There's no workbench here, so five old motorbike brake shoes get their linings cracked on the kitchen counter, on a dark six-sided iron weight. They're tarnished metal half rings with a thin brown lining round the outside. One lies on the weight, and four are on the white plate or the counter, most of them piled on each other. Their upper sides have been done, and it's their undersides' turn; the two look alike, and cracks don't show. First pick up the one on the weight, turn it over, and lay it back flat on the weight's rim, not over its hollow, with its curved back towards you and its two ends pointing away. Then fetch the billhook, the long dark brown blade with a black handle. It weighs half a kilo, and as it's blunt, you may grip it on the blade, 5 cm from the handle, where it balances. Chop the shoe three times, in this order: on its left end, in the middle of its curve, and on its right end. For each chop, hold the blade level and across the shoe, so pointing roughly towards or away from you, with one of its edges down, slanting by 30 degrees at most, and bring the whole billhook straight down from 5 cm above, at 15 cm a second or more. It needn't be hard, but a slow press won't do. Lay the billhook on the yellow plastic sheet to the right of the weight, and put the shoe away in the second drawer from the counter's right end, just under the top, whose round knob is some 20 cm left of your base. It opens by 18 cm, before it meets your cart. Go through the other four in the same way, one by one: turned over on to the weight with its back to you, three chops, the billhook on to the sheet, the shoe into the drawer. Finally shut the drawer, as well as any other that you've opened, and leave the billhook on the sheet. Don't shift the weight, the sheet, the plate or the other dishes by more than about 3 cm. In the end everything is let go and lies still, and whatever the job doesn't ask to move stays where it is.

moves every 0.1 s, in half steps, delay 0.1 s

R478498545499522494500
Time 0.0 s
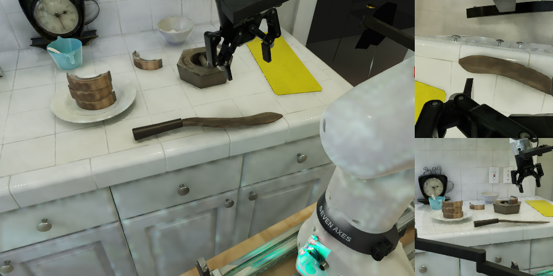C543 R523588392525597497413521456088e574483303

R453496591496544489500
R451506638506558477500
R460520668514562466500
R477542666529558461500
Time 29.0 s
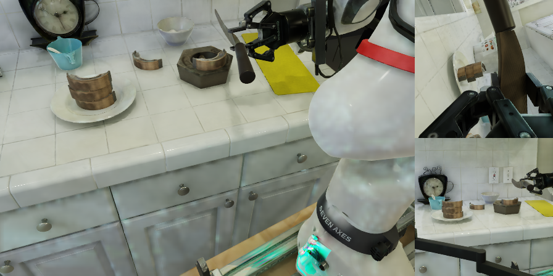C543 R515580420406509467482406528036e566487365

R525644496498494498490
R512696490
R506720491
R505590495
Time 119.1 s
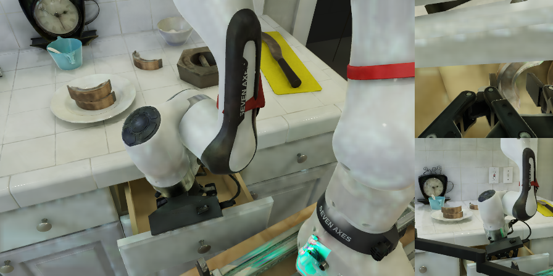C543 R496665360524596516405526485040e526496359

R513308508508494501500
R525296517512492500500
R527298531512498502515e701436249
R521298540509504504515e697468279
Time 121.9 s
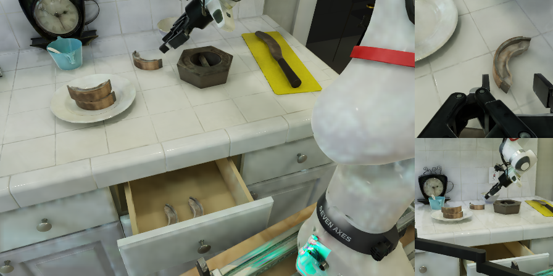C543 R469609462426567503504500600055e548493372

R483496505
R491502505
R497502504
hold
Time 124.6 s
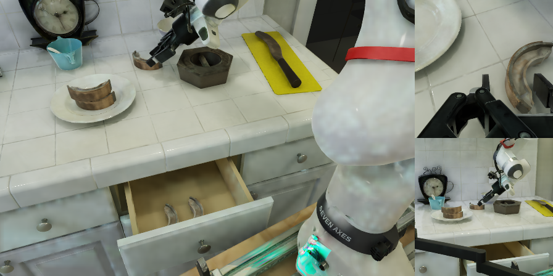C543 R459620460424565501504503600055e545499379

R488522520503504496500
R489512518503504496500
R489510516503504496500
R489512514503504496500
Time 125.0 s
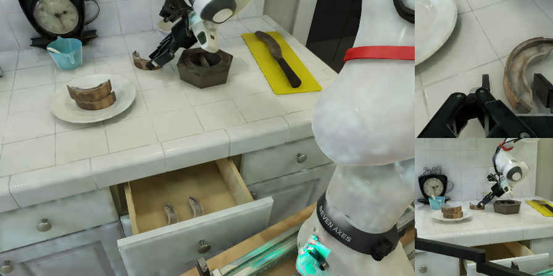C543 R458622461424565501504503600055e544502381

R490512508
R493512505
R497508504
hold
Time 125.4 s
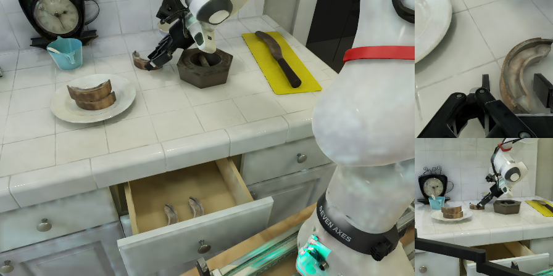C543 R457623462425566503505502600055e543503382

hold
R502496500
R502496498
R502496498
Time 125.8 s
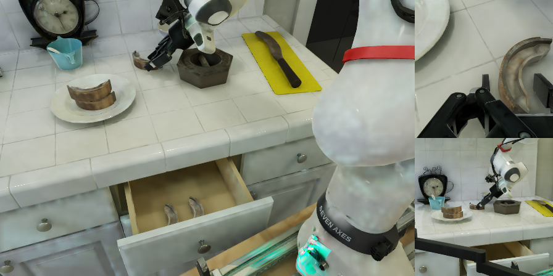C543 R457624462425566503505502600055e543503382

R502498498
R502498498
R502498498
R502498498
R502498498
R502498498
R502498498
R502498498
R502498498
R502498498
R502498498
R503498496500498500460
R501498496500498500460
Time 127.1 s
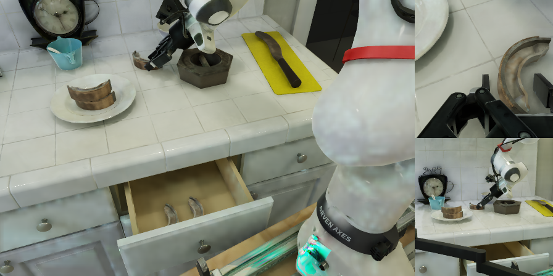C543 R457624463425566503506502600053e543503382

R501498496500498500460
R501498496500498500460
R501498496500498500468
R501498496500498500470
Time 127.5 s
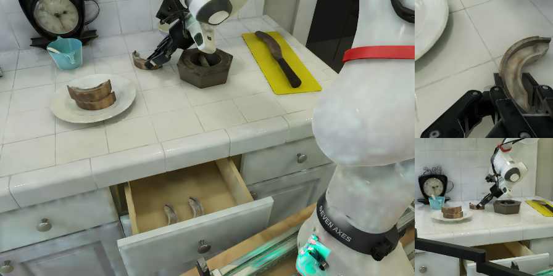C543 R457624463425566503506502600030e543503382

R501498496500498500470
R501498496500498500470
R501498496
R501498496
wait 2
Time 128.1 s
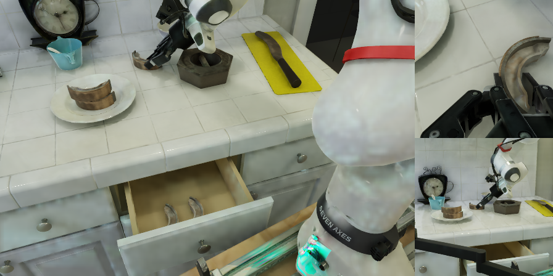C543 R457624463425566503505502600030e543503382

R505466497
R505434495501500496490
R526404470505496481490
R544384445510494465490
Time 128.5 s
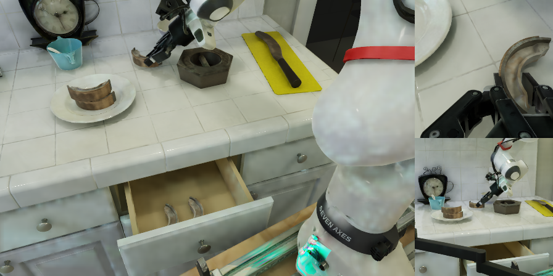C543 R457621462425566502504501600030e543502381

R570380415515490448490
R585382397521490437490
R597398397525492429490
R574428424521498449490
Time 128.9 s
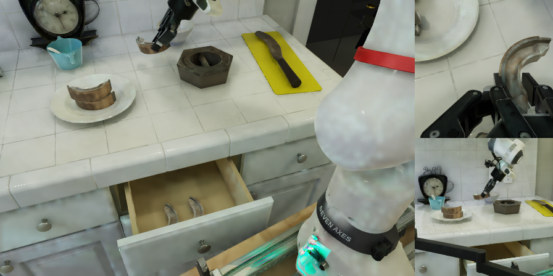C543 R467604453446584501494495600030e547489363

R577440432521498449490
R556464461516500464490
R563470464517502452490
R567466463516502442490
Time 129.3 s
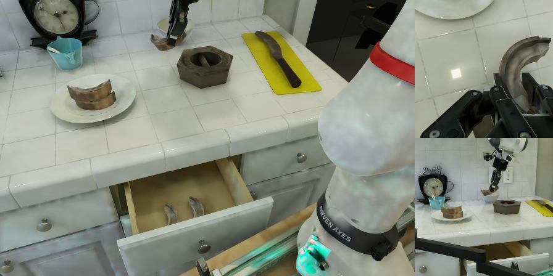C543 R478595443468595507489489599030e553482347

R569464467516504430490
R560462470515506426490
R546466482514510423490
R533470496512512423490
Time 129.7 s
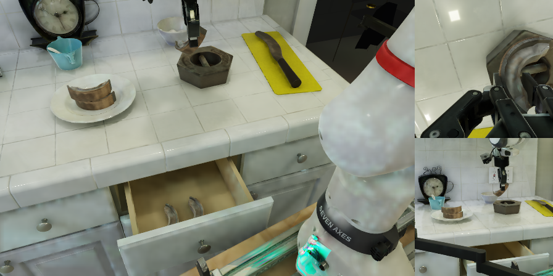C543 R495592435511598514486488598030e555480340

R518480513507514424490
R504492523501516423490
R490508535497518424490
R479522541493520424490
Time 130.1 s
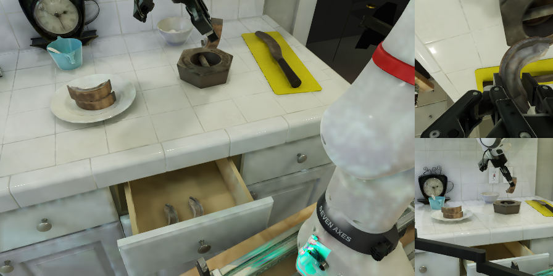C543 R507586432553583515489489599030e549482345

R470534545489524425490
R465540547487526425490
R463548548485528424490
R465556549485530424490
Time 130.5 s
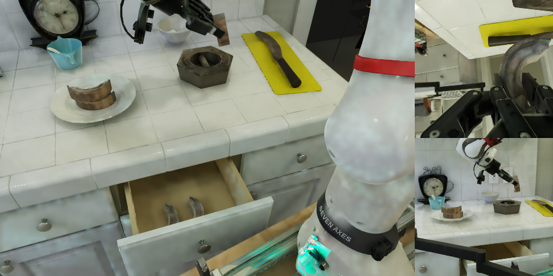C543 R511585435584554505498495600030e533494363

R464566542488528433490
R461576536488524443490
R459580527490516464490
R458578519491510480490
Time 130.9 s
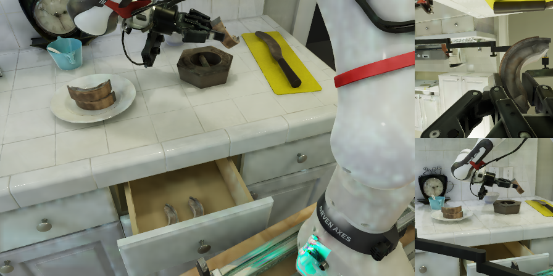C543 R513589440598520491510497599030e516516377

R461574513491506494490
R464568510492502501490e459578503
R466552508491500505490e468556498
R469544503491500506490
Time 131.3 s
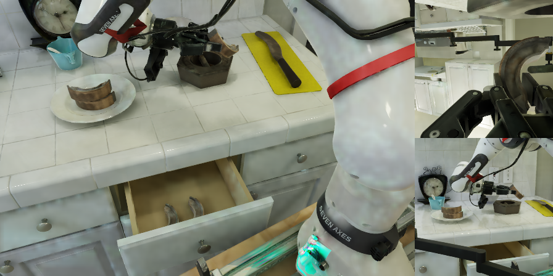C543 R512596442598511487514495599030e510529381

R468540498490498508490
R470538497490498508490
R472536497490500508490
R474538497490500508490
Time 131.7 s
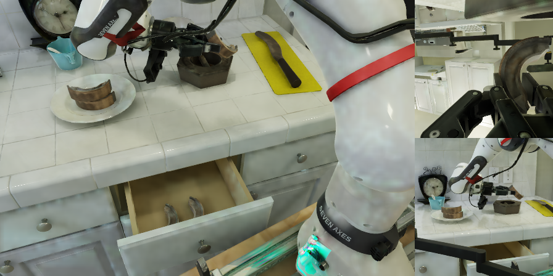C543 R511597442599511487514495599030e509531380

R478534500493498507490
R483526503495498505490
R491516505
R497506504
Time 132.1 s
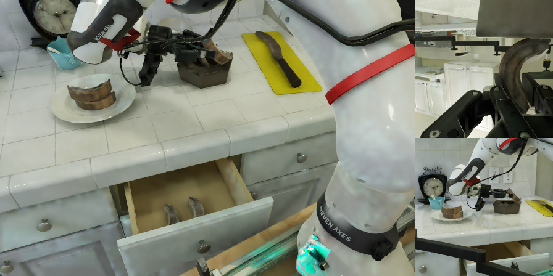C543 R508601441598513487513499599030e507534380

hold
hold
hold
hold
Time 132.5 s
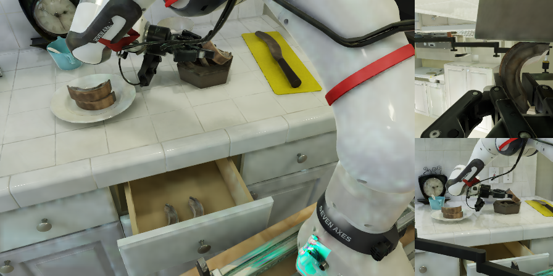C543 R507602442598513487514500599030e507535380

hold
hold
hold
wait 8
R501500496500500500514
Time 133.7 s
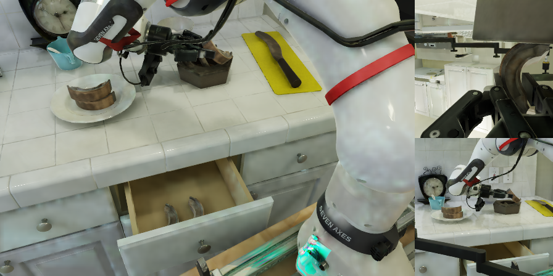C543 R508602442598514486514500599029e507535380

R501500496500500500507
R500500498500500500508
R500500498
R502498500502500500510
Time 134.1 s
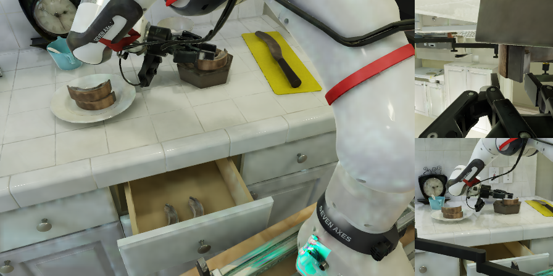C543 R508602442598514486514500599037e507535380

R502496500502500500509
R487468502502500500507
R471440503
R473442503
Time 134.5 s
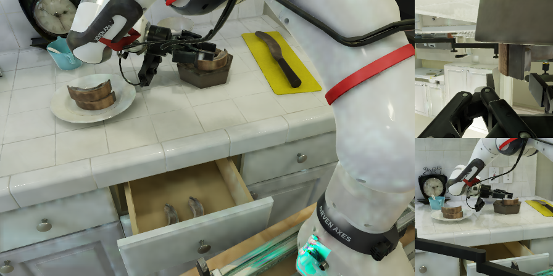C543 R507601442598514486514500599046e507534380

R475452502
R483470503
R489484502497500495500
R491488503495500493500
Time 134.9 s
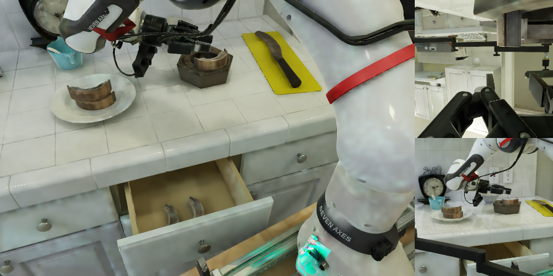C543 R505596442598516487514499599046e507532379

R491492503497500493500
R491496505
R493502505
R497504506
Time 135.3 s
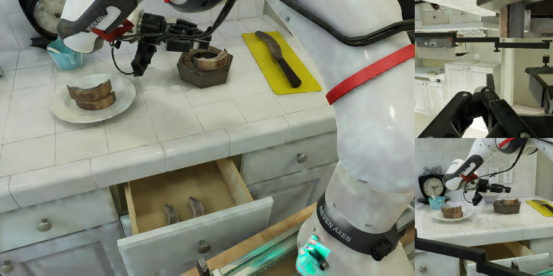C543 R504594442598514486514500599046e507534379

R499502504
hold
hold
hold
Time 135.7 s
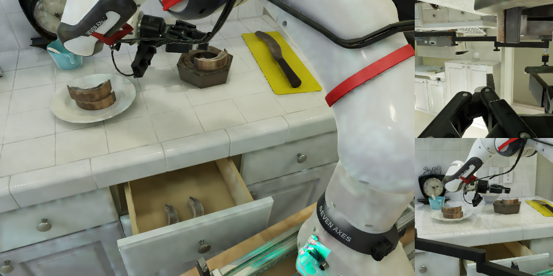C543 R504595442598513486514500599046e506536379

hold
hold
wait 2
R539506529484484520540
R579512561471468538540
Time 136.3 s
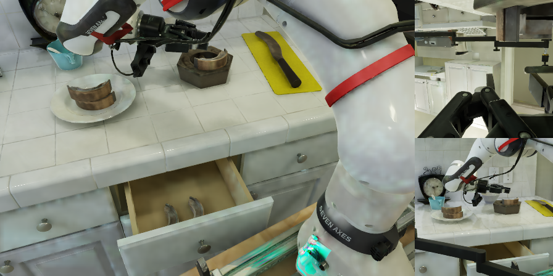C543 R504595443598514487513500599048e507534380

R611516585458456552539
R635510585451452560530
R634510570446450562520
R624516556443450561511
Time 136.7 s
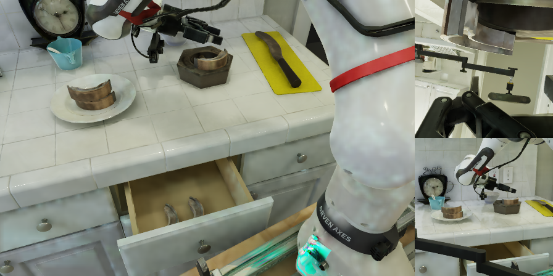C543 R516599459594534499493521598081e518520381

R604526541441448559500
R589534534439448556500
R577540526441448557500
R568542520441450559500
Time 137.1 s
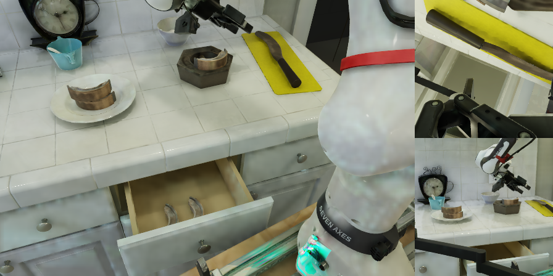C543 R533603472580560506461543581088e536504380

R561538513443450561500
R557532508446450562500
R557522502452448563500
R555514498456446563500
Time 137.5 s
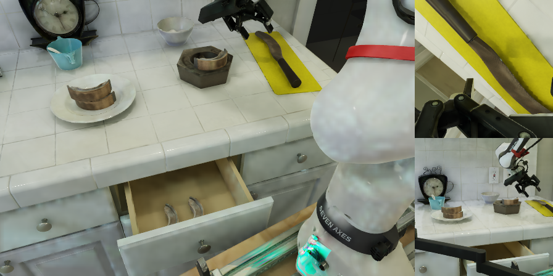C543 R545609478558581501430549552088e550499380

R556510492462442566500
R557508490468442567500
R545534488478452555500
R529562485486464542500
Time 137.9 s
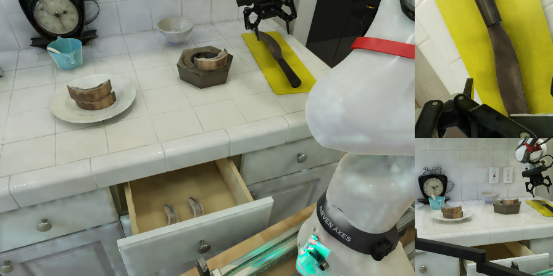C543 R556612480531595493407531518088e561497379

R503570484493480527500
R482570485497492516500
R475554492500498510500
R477538494503502509500
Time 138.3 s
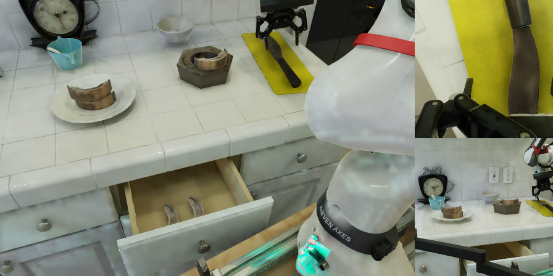C543 R560621479520597491402521504088e566498381

R482520497503504507500
R488508498503504505500
R488502498505504505500
R490502500505504505500
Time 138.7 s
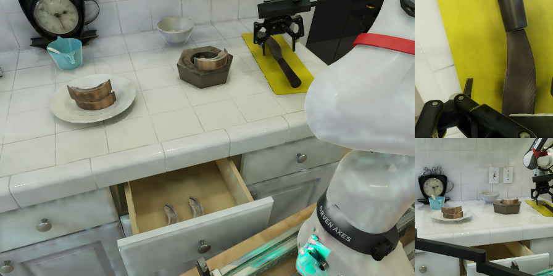C543 R559624478519598490402520503088e566499382

R490502498505504505500
R491502496503504505500
R491502494503504505500
R495500495501504504500
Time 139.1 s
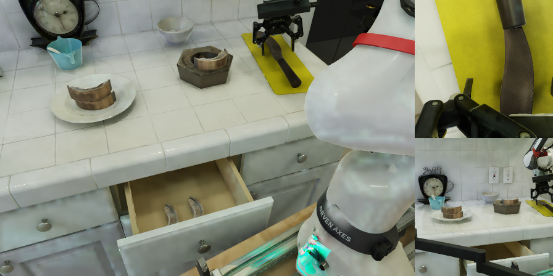C543 R559624479519598491402519503088e566499382

R497498495
R499496496e493494495
R499494496e491494494
R501494496
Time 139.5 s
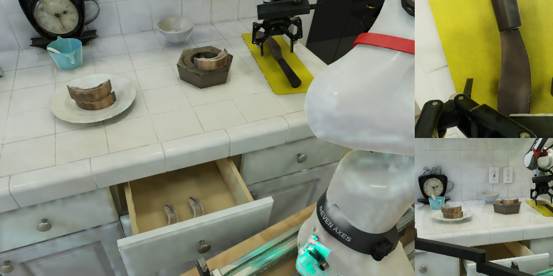C543 R558625478516598491402517504088e567499382

R502494498
R502494498
hold
hold
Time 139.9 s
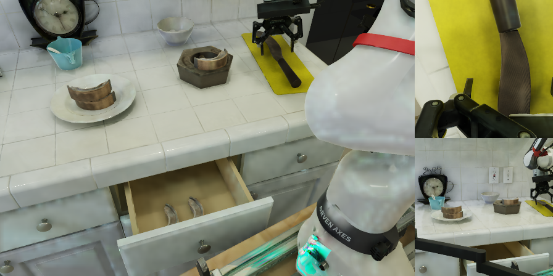C543 R558624478516598492402517506088e566499382

hold
hold
hold
hold
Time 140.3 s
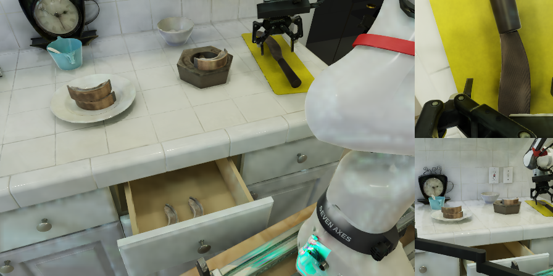C543 R558624478517598492402517505088e566499381

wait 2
R500502502500500500460
R500502502500500500460
R500502502500500500460
R500502502500500500460
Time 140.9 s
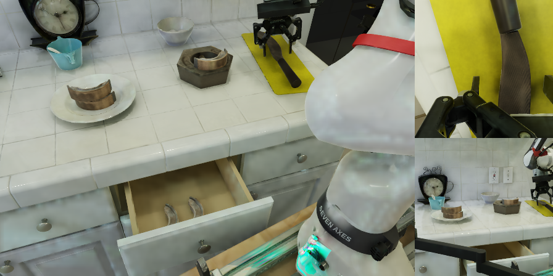C543 R558624478517598492402517505070e566499382

R500502502500500500460
R500502502500500500460
R500502502500500500460
R500502500500500500464
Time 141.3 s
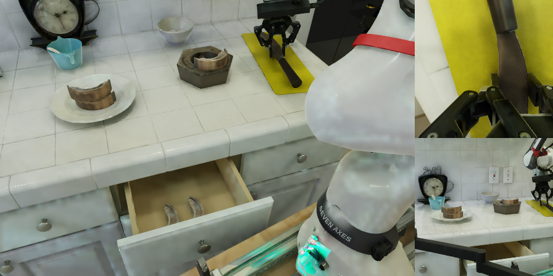C543 R558624478517598492402517505036e566499382

R500502500500500500464
R500502500500500500464
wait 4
R500468498
R499434496500502502490
R489418449496504522490
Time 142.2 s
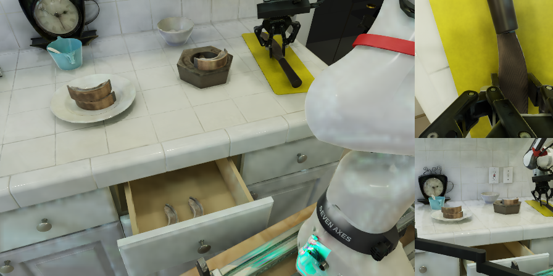C543 R558624478517598492402517505036e566498381

R478406405493508539490
R472408357490512555490
R472416324489512563490
R467418309487512565490
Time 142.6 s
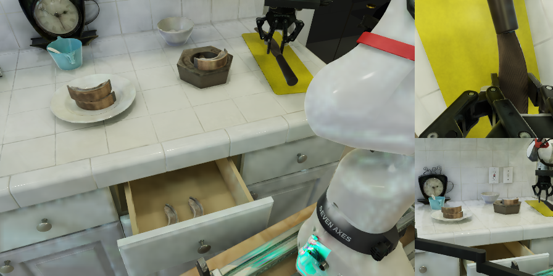C543 R553616468493599487401495510036e568492372

R461416306484512566490
R453404317483514564490
R447392330483518562490
R438374347481520560490
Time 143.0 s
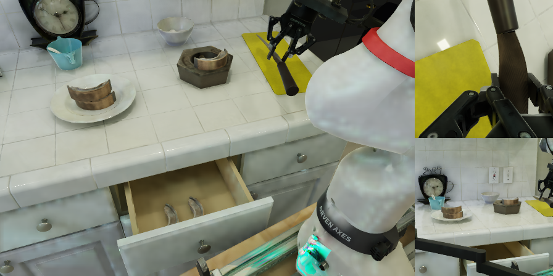C543 R547608441457588479410461521036e567483355

R432362358481520560490
R418354378483518562490
R408352390485516564490
R385362413492510570490
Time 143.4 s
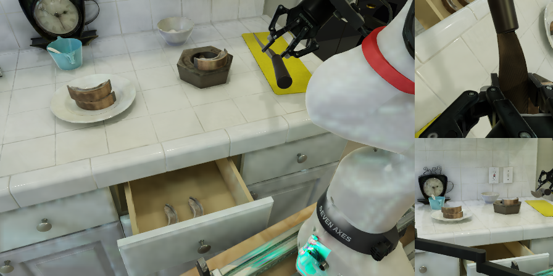C543 R536592420430567475429439536036e564480340

R368374430499504575490
R356402454508494581490
R351426472514486584490
R378478487513486573490
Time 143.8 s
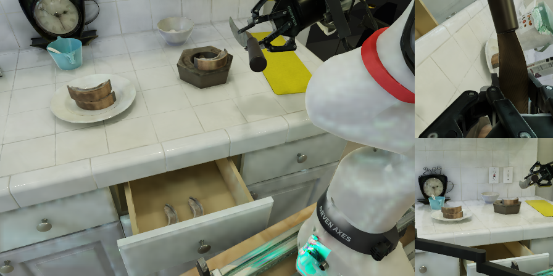C543 R517578410410537477457417537036e562479335

R404522501511486563490
R443524510505490543490
R471506515501494531490
R488482522499496518490
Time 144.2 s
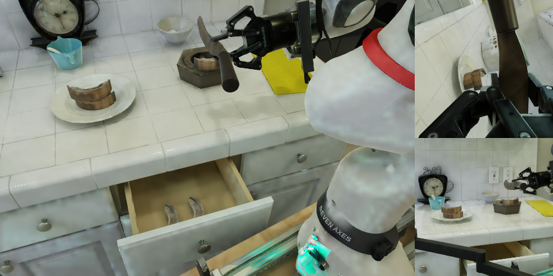C543 R503583407405515473477407529036e565481347

R494464525500496512490
R494456523500496510490
R495456519501496508490
R496464513499496508490
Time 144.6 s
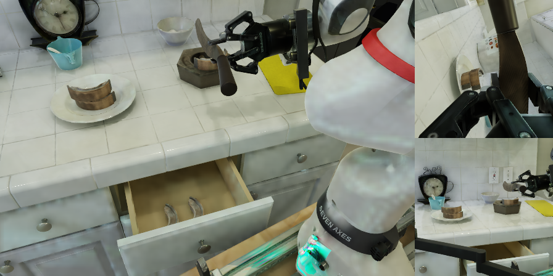C543 R503584409404511473481406528036e567482352

R497476506497498506490
R498488500
hold
hold
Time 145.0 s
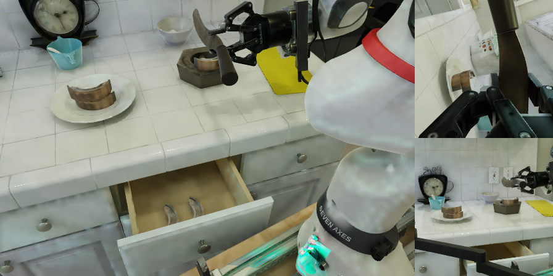C543 R502580410405509471483405528036e567482352

hold
hold
hold
hold
